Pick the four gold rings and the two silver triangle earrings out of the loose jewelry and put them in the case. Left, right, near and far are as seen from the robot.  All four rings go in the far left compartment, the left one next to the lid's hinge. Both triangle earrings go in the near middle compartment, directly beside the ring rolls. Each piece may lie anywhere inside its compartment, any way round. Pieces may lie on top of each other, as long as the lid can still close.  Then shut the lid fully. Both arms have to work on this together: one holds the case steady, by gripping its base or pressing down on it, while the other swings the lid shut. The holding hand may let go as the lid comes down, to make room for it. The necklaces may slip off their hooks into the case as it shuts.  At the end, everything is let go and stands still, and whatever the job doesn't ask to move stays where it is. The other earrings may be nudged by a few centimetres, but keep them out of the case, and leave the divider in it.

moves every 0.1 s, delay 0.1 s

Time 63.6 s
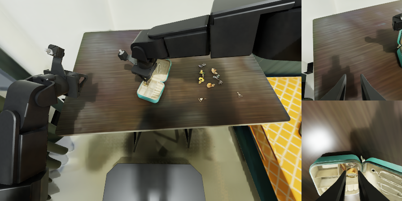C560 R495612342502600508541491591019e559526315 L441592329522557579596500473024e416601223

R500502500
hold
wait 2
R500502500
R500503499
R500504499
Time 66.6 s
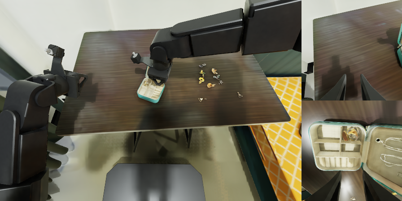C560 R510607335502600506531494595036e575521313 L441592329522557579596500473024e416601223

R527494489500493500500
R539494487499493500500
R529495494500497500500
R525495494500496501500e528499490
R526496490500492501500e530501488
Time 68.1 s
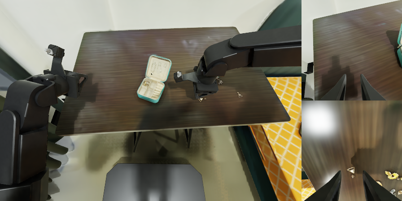C560 R546612323500600501503499600036e606521300 L441592329522557579596500473024e416601223

R514508498500500500500
R510506498
R507507498
R506508499e506510495
R507510498e506512495
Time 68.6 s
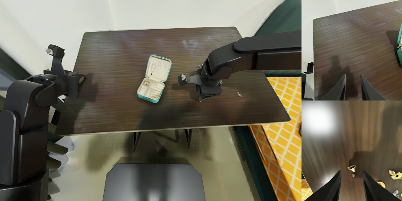C560 R549615322500600501501499600036e609522298 L441592329522557579596500473024e416601223

R505509499
R504504504
R503503504
R502502502
R501501502
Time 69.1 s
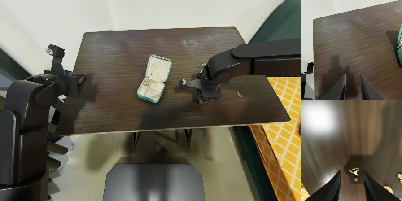C560 R551619321500600500501500600036e609525298 L441592329522557579596500473024e416601223

R501499502
R501499502
R501499502
R501499502
R501499501
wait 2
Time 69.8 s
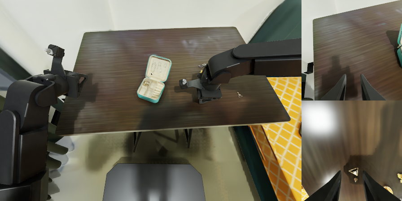C560 R551619322500600501502499600036e610525297 L441592329522557579596500473024e416601223

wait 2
R502503502
R503507503500499500500
R504509503
R502509501
R500507499
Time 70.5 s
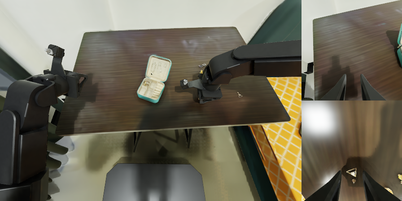C560 R552620323499600501502499600036e610526297 L441592329522557579596500473024e416601223

R499506499
R499504500
R499503500
R499502500
R499502500
R499502500
R498502501
R498502501499500500472
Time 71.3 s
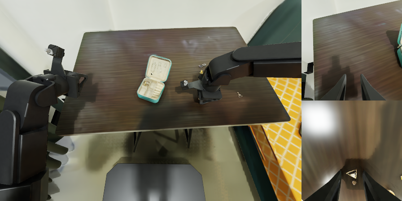C560 R552622322499600501502499600036e610527297 L441592329522557579596500473024e416601223

R498502500499500500472
R500501502500500499483
R501501502500500499493
R501501501500501500493
R501501502500501500493
R501490502
R500478501
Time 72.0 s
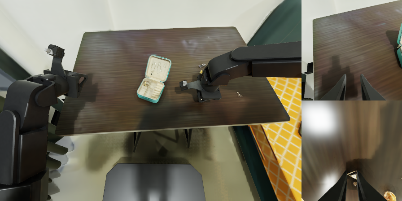C560 R552622322499600500501500600016e609527298 L441592329522557579596500473024e416601223

R491464502501498500490
R481453504502496501490
R470461503502489502490e492486506
R462472502502481502490e483493512
R456483500501480503490
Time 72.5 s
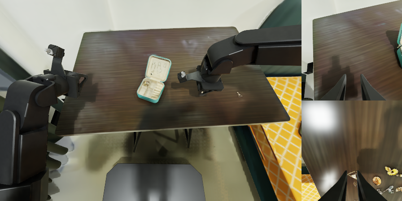C560 R547609323501600499494501600016e607521299 L441592329522557579596500473024e416601223

R457490501501482502490
R470491505502488501490
R470491508502489500490
R467491508502487500490
R468491508503488501490
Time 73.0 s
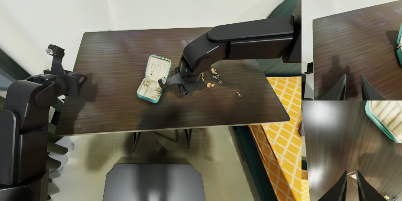C560 R530608321501600498467502595016e594522306 L441592329522557579596500473024e416601223

R467492507502487501490
R468493508502486501490
R471493510503490501490e475500508
R467492507502489501490e472502507
R468495506501488501490
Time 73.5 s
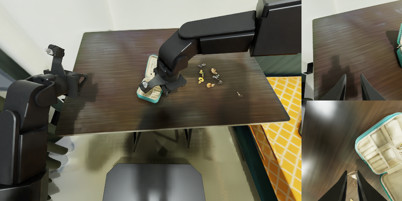C560 R514607322500600500447500585016e579523312 L441592329522557579596500473024e416601223

R469499504500489501490
R471503500500489501490
R479505502500491500490
R483506501500493500490
R484504501500494500490
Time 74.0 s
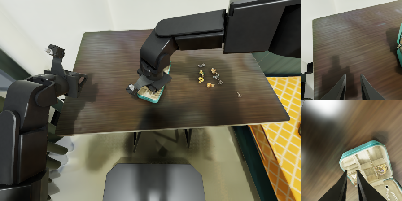C560 R502609324500600501432500573016e566524314 L441592329522557579596500473024e416601223

R488502500499495501490
R491503501
R495504500
R496506499
R495505498
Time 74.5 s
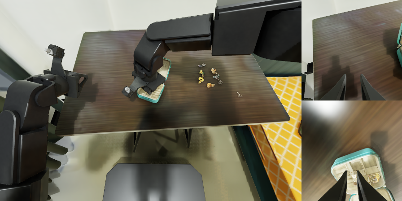C560 R498611325500600501428500569016e561527315 L441592329522557579596500473024e416601223

R495505499
R496503499
R498501499
R498499499
R498498499
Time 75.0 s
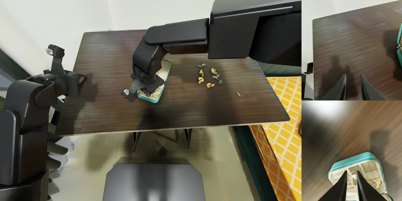C560 R497614324500600500428500569016e560528315 L441592329522557579596500473024e416601223

R498498499
R498498499
R498498499
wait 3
R499500498500497500490
R499500498500494500490
R499500499501496500490
hold
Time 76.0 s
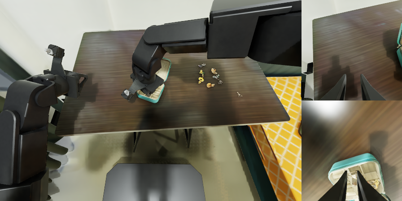C560 R497613324500600500425500566016e560528315 L441592329522557579596500473024e416601223

hold
R500502499
R501502499
R500502499
R501502499
R501502499
R501502499
R501502499
R500502499499500500514
R500502499499500500505
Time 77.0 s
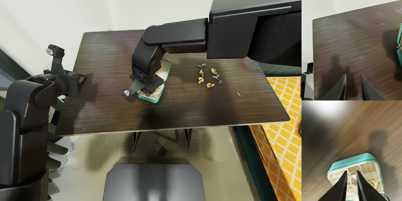C560 R496614324500600501425499566016e559529315 L441592329522557579596500473024e416601223

hold
hold
hold
hold
hold
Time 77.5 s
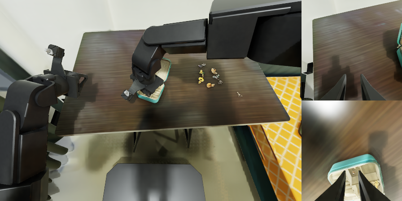C560 R496614324500600500425500566021e560528315 L441592329522557579596500473024e416601223

R500493500
R500486500
R508479502501505500500
R518474505502509500500
R534479508502514500516
R543488508502518499516
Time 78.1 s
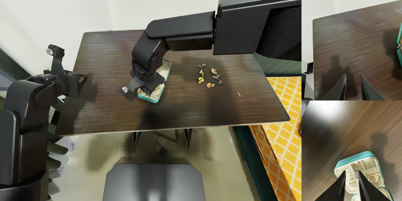C560 R498608323499600499431499573023e564525315 L441592329522557579596500473024e416601223

R533495503501511499510
R528496500500510499500
R527495502501515499500
R540496502500518499500
R547498503500519499500e548502485
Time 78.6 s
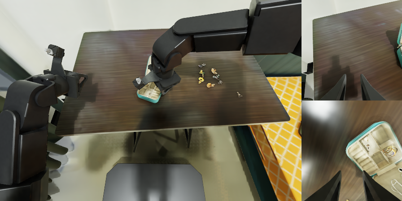C560 R512606324499600500453499588035e579524312 L441592329522557579596500473024e416601223

R532498501500512499500e532503489
R525499497499510501500
R527500497499512501500
R531500497499512501500
R537502500500514500500
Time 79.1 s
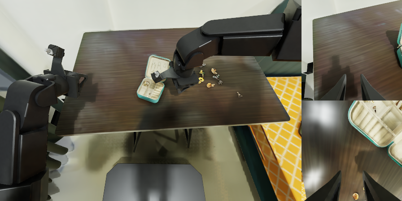C560 R528606326500600501475499597035e594524306 L441592329522557579596500473024e416601223

R535501498499514500500
R532501497499512501500
R536501499500515501500
R536501498500517501500
R527501497499512500500
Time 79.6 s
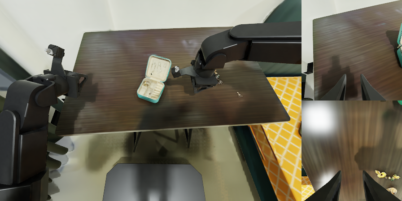C560 R545607326500600502500498600035e608524298 L441592329522557579596500473024e416601223

R528501498499512500500
R530501499499515501500
R528500498499512501500
R532501499500514500500
R531501500500516501500
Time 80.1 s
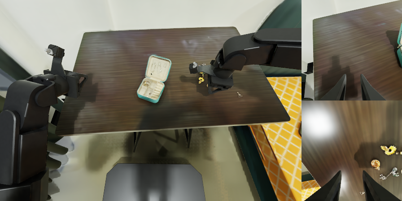C560 R559608326501600501522498598035e618524290 L441592329522557579596500473024e416601223

R525501497499512501500
R531501498499513500500
R532501500500516500500
R528500500500513500500
R532501499499514500500
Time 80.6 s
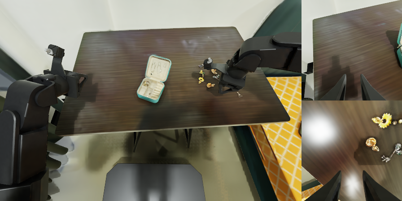C560 R571609326500600501543499590035e625524283 L441592329522557579596500473024e416601223

R534501501500517500500
R529501502500514500500e513503482
R535503501500515500500e514504480
R533505502500516500500
R531503502500514500500
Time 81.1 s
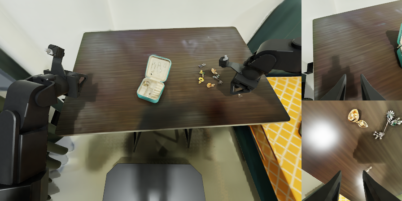C560 R583610326500600501562499579035e631524276 L441592329522557579596500473024e416601223

R527506502500512500500
R521509502500511500500
R519511500499509499500
R519509500500508499500
R514505500500506500500
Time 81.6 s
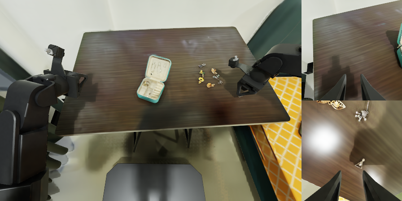C560 R591613327500600501573499568035e633525273 L441592329522557579596500473024e416601223

R511505499499504500500
R509506500
R509508500
R507509499
R507509499
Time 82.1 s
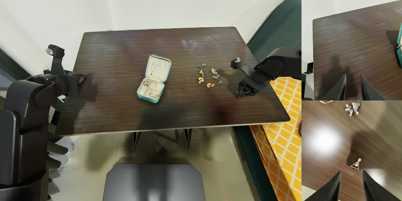C560 R594616327499600501576500565035e633526272 L441592329522557579596500473024e416601223

R506507500
R505505500
R503503501
R502502500
R502502500
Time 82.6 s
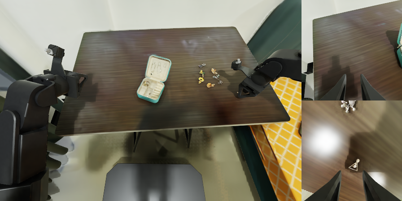C560 R595618327499600501576500565035e633527272 L441592329522557579596500473024e416601223

R502502500
R503502500
R503501500
R502501499
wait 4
R500504500
R500507500
R500509500
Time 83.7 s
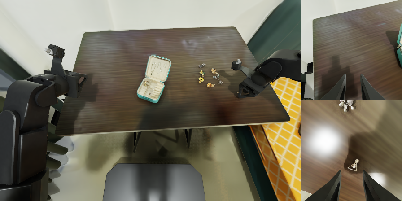C560 R595619327499600501577500564035e633527272 L441592329522557579596500473024e416601223

R499510500
R499507500
R499506499
R500503500
R500503500
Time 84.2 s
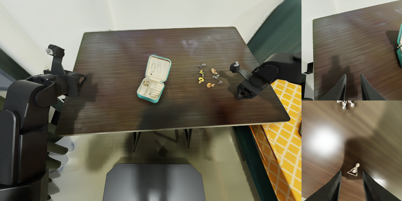C560 R595621327499600501577500564035e632528273 L441592329522557579596500473024e416601223

hold
hold
R498501500
R498501500
R498501500500500500472
R498501500500500500472
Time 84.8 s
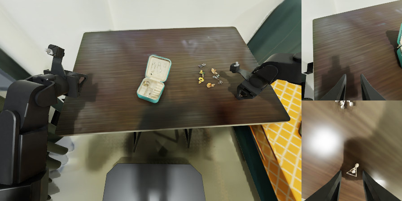C560 R596622327499600501577500564030e632529273 L441592329522557579596500473024e416601223

R499501499500500500484
R500501499500501500493
R500501499500501500493
R500501499500500500493
R499488499
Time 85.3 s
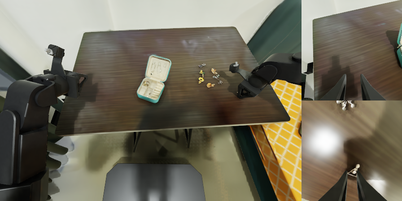C560 R595622327500600501577500564015e632528273 L441592329522557579596500473024e416601223

R498476499
R484460501501501501490
R472448505503502501490
R459458507505501503490
R455474504504500503490
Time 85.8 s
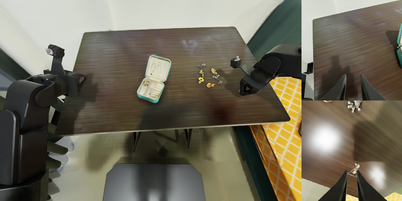C560 R591612325503600499580499561015e632526273 L441592329522557579596500473024e416601223

R453486500501500502490
R464488502501498503490
R466489502502499503490
R467490502502502501490
R456491500501500502490
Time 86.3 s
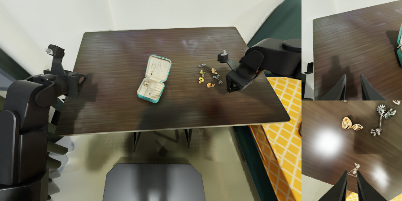C560 R576608326503600500582498556015e628527279 L441592329522557579596500473024e416601223

R463491500501498503490
R467492499501499503490
R468494498501503501490
R456495497
R463495496500497503490
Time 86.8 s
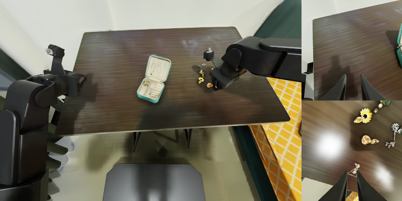C560 R561607326503600501585497553015e620529287 L441592329522557579596500473024e416601223

R469494497500500502490
R470494498500503501490e479497518
R456495497500500503490e470498524
R468493498
R473490502502500501490
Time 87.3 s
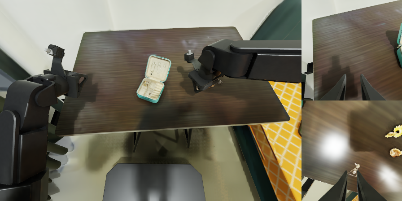C560 R543608324500600500586500552015e609532297 L441592329522557579596500473024e416601223

R472491503502503500490
R458492501501500501490
R468493501
R474494502500501501490e476494513
R474496504501505500490e473494514
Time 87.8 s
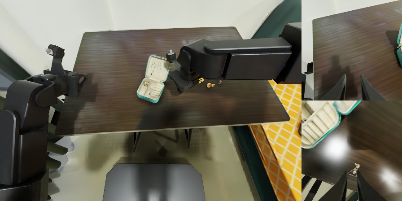C560 R529607322499600500587501550015e596534304 L441592329522557579596500473024e416601223

R462493507503502499490
R471492504
R476494505501502500490
R476496508501505500490
R462497506501504501490
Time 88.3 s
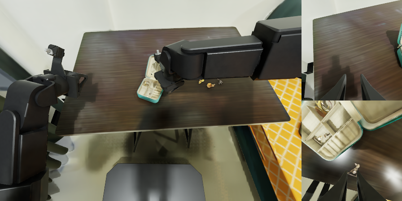C560 R516607323501600501589499545015e584535309 L441592329522557579596500473024e416601223

R470496502
R477500502
R483504504499504501490e482500503
R480505503499504501490e478501503
R480501502
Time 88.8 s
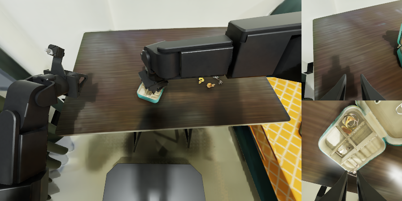C560 R503608323499600501591500542015e572537312 L441592329522557579596500473024e416601223

R487502503
R495502503
R497504502
R498506502
R497508500
